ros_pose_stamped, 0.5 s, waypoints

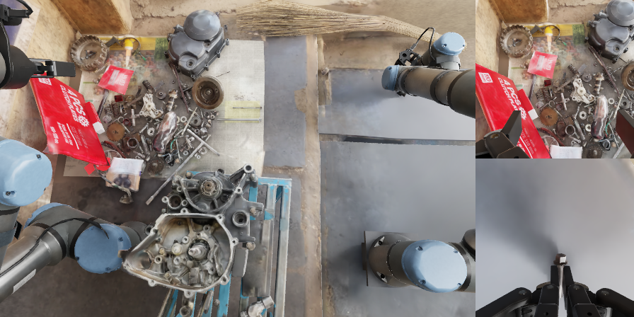R 635 -547 -135, -1 0 -100, 78 -63 0, 6. L 367 469 427, 48 2 -88, 1 -100 -1, 87. Camera 44 44 989, 25 4 -97, 5 -100 -3
right_pose: {position: {x: 0.6347, y: -0.5466, z: -0.1354}, orientation: {x: -0.902, y: -0.431, z: 0.003, w: 0.001}}
right_gripper: {position: 0.0059}
left_pose: {position: {x: 0.3669, y: 0.4686, z: 0.4269}, orientation: {x: -0.969, y: -0.002, z: -0.247, w: 0.007}}
left_gripper: {position: 0.0873}

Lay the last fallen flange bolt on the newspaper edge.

right_pose: {position: {x: 0.6347, y: -0.5466, z: -0.1171}, orientation: {x: -0.905, y: -0.426, z: 0.002, w: 0.001}}
right_gripper: {position: 0.0000}
